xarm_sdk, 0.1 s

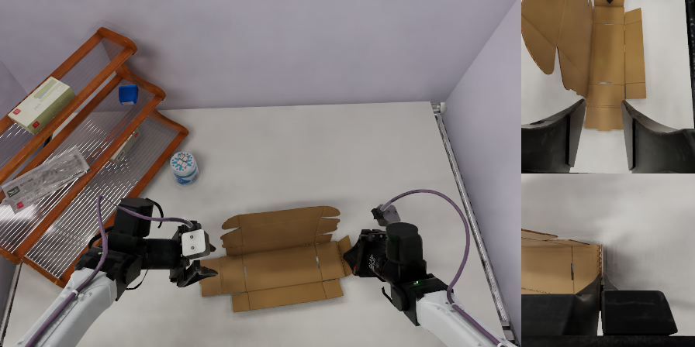R 297 -214 31, 64 32 -70, 6 -93 -37, 1. L 271 96 126, 8 -90 -44, -99 -11 4, 49. Camera 58 13 918, 46 -3 -89, -4 -100 1
right.set_servo_cartesian([297.0, -213.9, 30.6, -151.9, -37.8, -14.2])
right.set_gripper_position(7)
left.set_servo_cartesian([271.1, 96.1, 126.0, 174.1, -63.9, -78.4])
left.set_gripper_position(479)

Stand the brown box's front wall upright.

right.set_gripper_position(0)
left.set_servo_cartesian([238.3, 93.8, 107.5, 178.6, -55.6, -82.1])
left.set_gripper_position(525)
